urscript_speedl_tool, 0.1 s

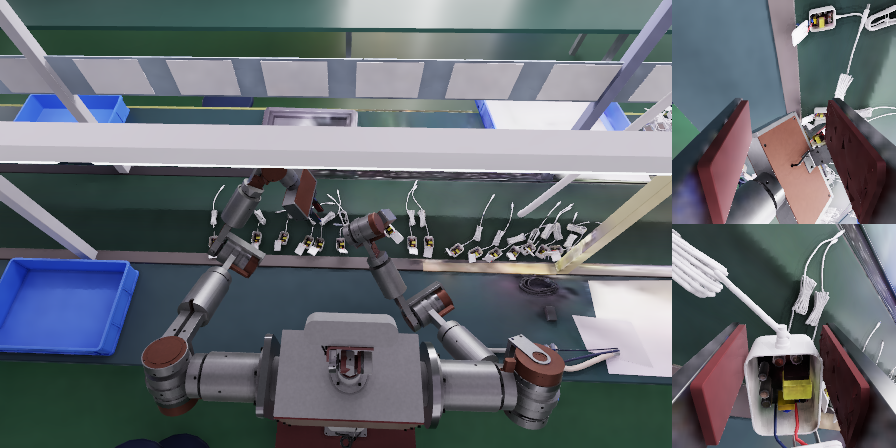R 153 1212 696, 42 74 52, 69 -64 34, 34. L -76 1072 660, 42 90 -12, 16 5 99, 36. Camera 1393, -1 86 50, 100 2 0

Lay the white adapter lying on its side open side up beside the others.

speedl(in_tool([-0.019, 0.012, 0.082, 0.80, -0.47, 0.87]), a=5) # right
rq_move(184) # right
speedl(in_tool([0.000, 0.000, 0.000, 0.00, 0.00, 0.00]), a=5) # left
rq_move(152) # left
